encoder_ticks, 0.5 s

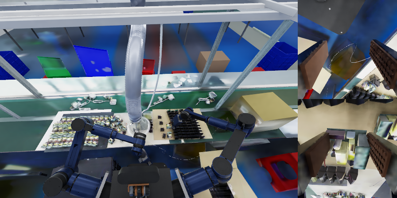R joints -6 30 -98 -71 -53 -47, 488 -267 82, 8 36 -93, -100 -1 -9, 46. L joints -32 83 -95 70 -66 -46, 167 -29 169, 9 -17 -98, 87 49 0, 53. Camera -82 -44 1189, 65 -1 -76, -4 -100 -2
1979,2389,933,1244,1447,1513,46,1680,2995,965,2845,1298,1522,53

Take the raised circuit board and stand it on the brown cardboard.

1911,2433,956,1186,1494,1526,40,1680,2995,965,2845,1298,1522,53
